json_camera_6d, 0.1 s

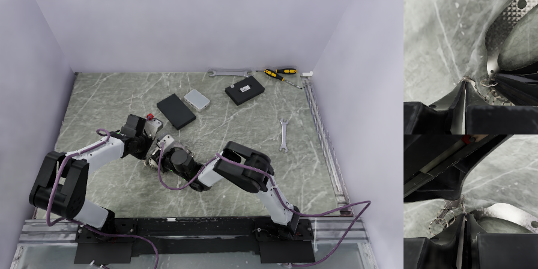R -186 86 1022, -79 -39 48, 61 -60 52, 4. L -226 72 1028, 16 7 99, 87 47 -17, 3. Camera 957, 3 -51 -86
{"right": {"position": [-0.186, 0.086, 1.022], "rotation": [-0.083, -0.697, -0.712, 0.612, -0.599, 0.515], "gripper": 0.004}, "left": {"position": [-0.226, 0.072, 1.028], "rotation": [0.472, -0.882, -0.017, 0.868, 0.467, -0.170], "gripper": 0.003}}

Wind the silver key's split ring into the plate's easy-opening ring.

{"right": {"position": [-0.190, 0.088, 1.030], "rotation": [-0.069, -0.712, -0.699, 0.630, -0.574, 0.522], "gripper": 0.000}, "left": {"position": [-0.229, 0.082, 1.034], "rotation": [0.477, -0.879, 0.003, 0.869, 0.471, -0.154], "gripper": 0.000}}
